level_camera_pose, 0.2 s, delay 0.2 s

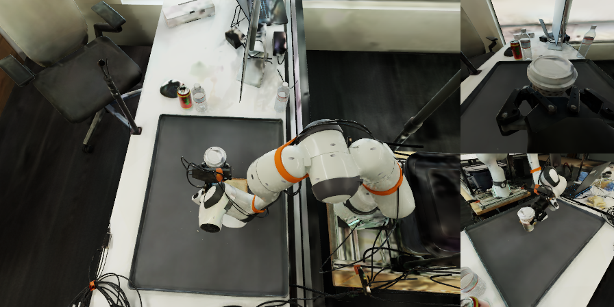R -70 1151 545, 1 37 93, 100 4 -3, 76. Camera 1272, -1 89 45, 100 1 0
R482788386501537593600504497076

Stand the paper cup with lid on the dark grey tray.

R469791370506536593600500493076
